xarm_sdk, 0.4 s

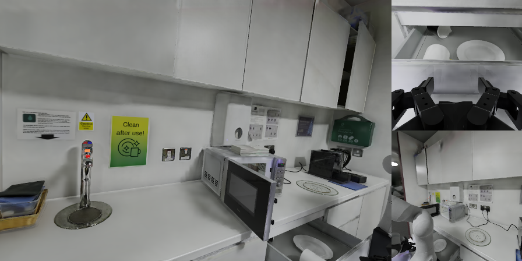R 41 308 -71, 85 0 -53, 1 -100 1, 70. Camera -194 1327 489, 84 -53 -10, -52 -85 10
arm.set_servo_cartesian([40.6, 307.9, -70.7, 179.2, -58.3, 1.0])
arm.set_gripper_position(700)

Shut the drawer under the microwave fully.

arm.set_servo_cartesian([41.5, 308.0, -81.0, 179.1, -58.3, 1.0])
arm.set_gripper_position(698)
